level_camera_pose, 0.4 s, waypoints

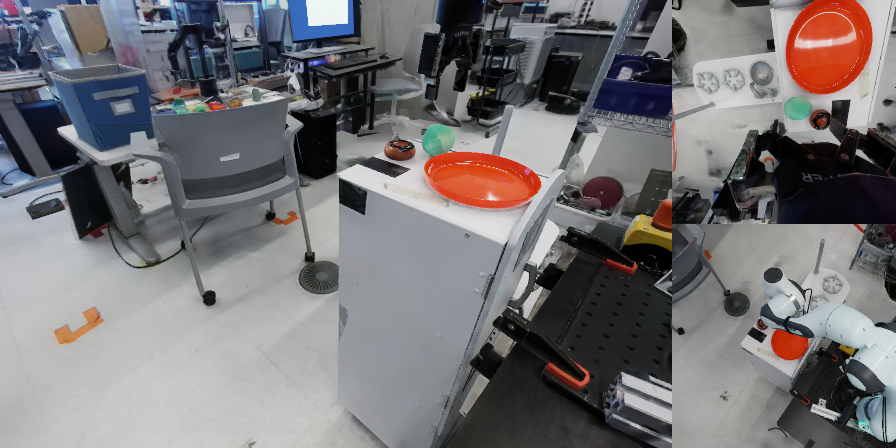R 201 152 634, 0 100 0, -74 0 -67, 88. Camera 263, 0 57 82, 100 0 0
R550538408500600500426500433088

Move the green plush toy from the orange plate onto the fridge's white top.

done
